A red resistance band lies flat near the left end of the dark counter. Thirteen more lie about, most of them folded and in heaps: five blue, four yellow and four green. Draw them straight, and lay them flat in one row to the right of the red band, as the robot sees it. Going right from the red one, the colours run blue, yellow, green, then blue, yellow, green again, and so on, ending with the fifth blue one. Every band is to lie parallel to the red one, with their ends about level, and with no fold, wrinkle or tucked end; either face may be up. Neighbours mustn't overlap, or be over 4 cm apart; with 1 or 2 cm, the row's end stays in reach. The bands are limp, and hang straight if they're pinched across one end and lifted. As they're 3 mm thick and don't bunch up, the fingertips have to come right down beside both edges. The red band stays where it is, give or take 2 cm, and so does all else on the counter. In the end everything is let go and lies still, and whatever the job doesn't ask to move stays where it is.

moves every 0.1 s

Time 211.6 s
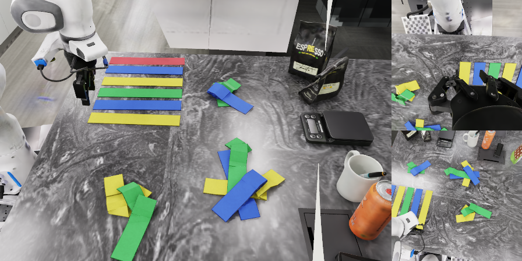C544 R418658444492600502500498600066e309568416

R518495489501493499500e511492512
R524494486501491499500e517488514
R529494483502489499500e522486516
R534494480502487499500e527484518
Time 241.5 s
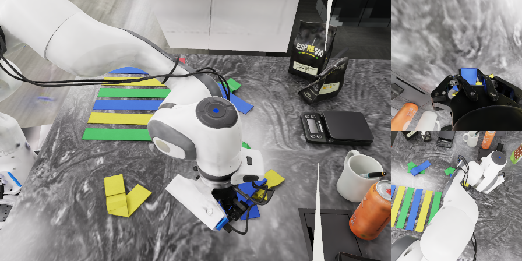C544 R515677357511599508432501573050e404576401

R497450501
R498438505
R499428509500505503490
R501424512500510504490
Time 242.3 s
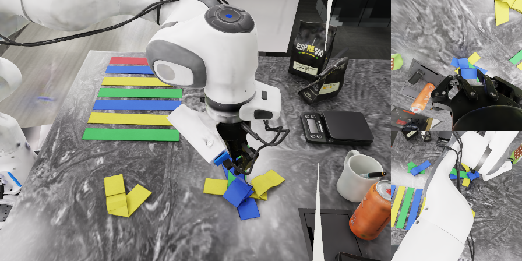C544 R518638365510599507447499585050e399571405

R504426514498518504490
R505430515498518501490
R502438519498519500490
R497444524498519500490
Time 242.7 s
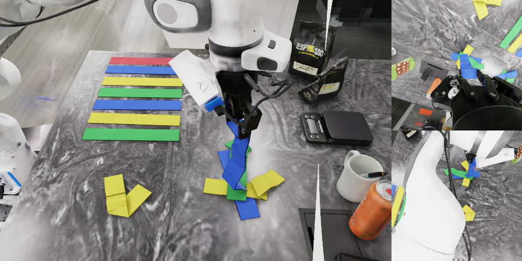C544 R520618371512599506464499593050e400571407

R489450531498519501490
R483454537498518502490
R479461536498518504490
R478467532498519505490
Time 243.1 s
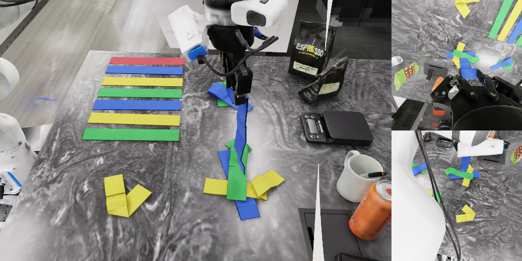C544 R518605383513599503482499598050e397568411

R480475523498519505490
R483481515498519504490
R487488506498514504490
R489492500499508503490
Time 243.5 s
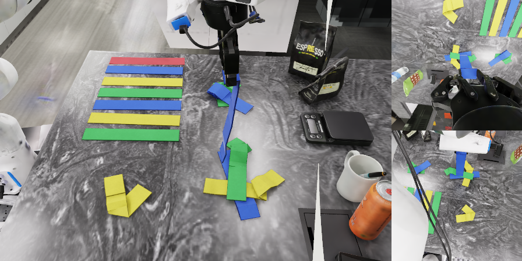C544 R516601389512599501498499600050e396567414

R491495496499504503490
R492496495498502503490
R492496496498501503490
R492496498499501503490
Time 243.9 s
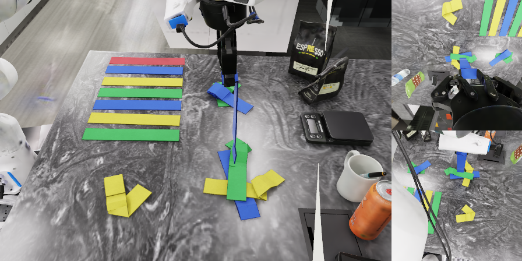C544 R514600389511599501501499600050e396567414

R494495498
R497496499
R500498499
hold
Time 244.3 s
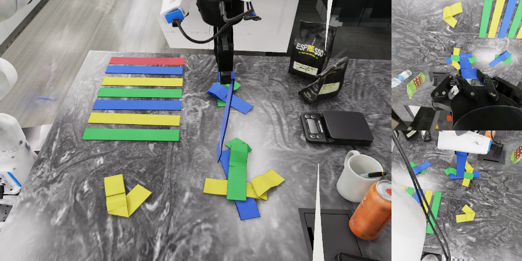C544 R513599389510600500502500600050e396567414

R502502499
R502502499
R502502499
hold
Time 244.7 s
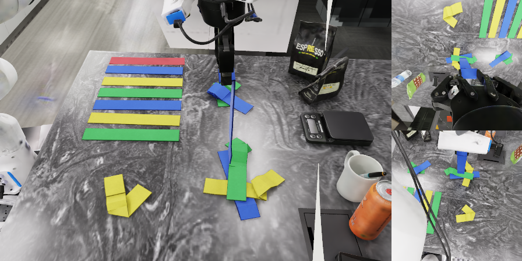C544 R513599389509600500502500600050e396567414

hold
hold
hold
hold
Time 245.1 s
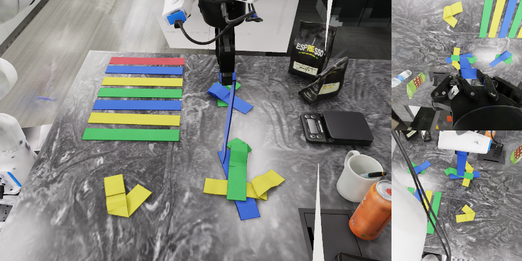C544 R513599389509600500502500600050e397567414

hold
hold
hold
hold
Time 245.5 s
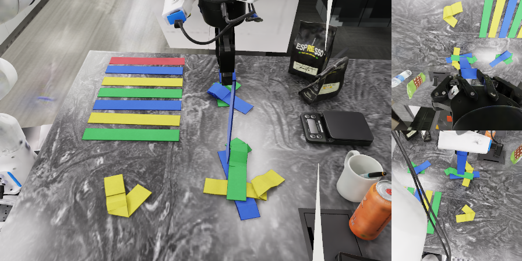C544 R513599389509600500502500600050e397567414

hold
hold
hold
hold
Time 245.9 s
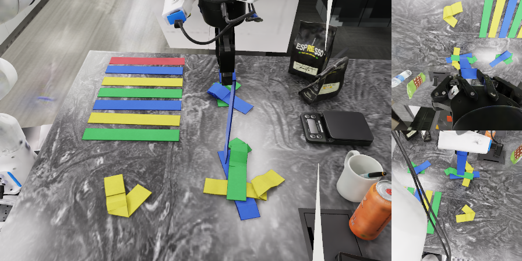C544 R513599389509600500502500600050e397567414

hold
hold
hold
hold
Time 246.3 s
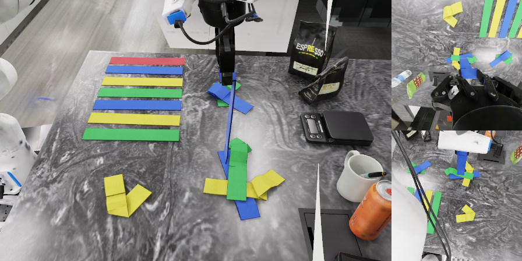C544 R513599389509600500502500600050e397567414

hold
hold
hold
hold
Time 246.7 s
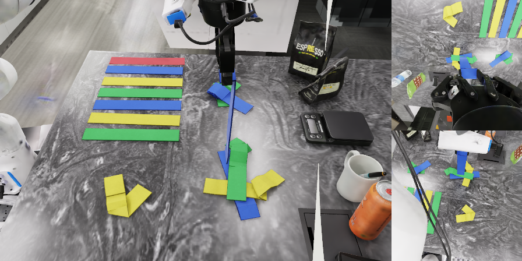C544 R513599388509600500502500600050e397567414

hold
hold
hold
hold
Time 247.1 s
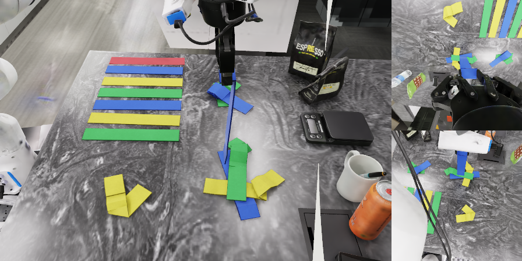C544 R513599388509600500502500600049e397567414

hold
hold
hold
hold
